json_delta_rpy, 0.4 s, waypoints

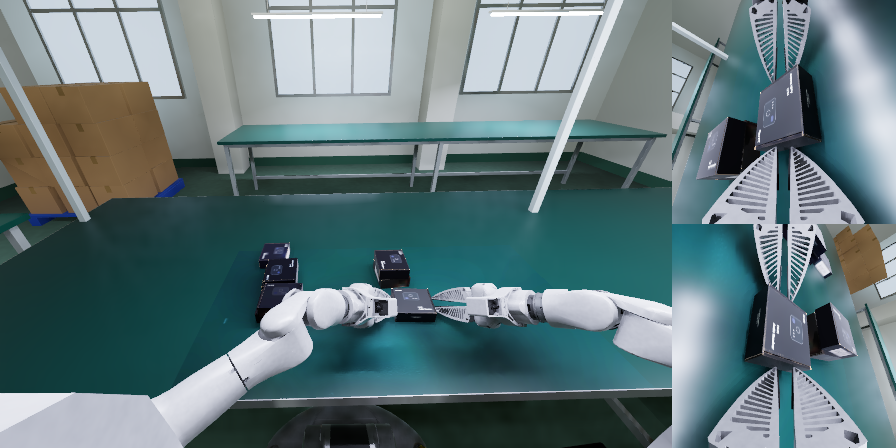R 307 -257 27, 62 53 -58, 69 -2 72, 17. L 308 -117 24, 58 -57 -58, -69 3 -72, 14. Base. Camera -239 24 599, 87 0 -50, -1 -100 -1

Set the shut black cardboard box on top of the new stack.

{"right": {"position": {"x": -0.2, "y": -1.6, "z": 47.5}, "rotation": {"roll": 0.1, "pitch": -0.3, "yaw": -0.3}, "grip": 0.15}, "left": {"position": {"x": -4.3, "y": -0.8, "z": 43.5}, "grip": 0.12}, "base": {"forward": -0.2, "left": 0.1, "turn_left": 0.0}}
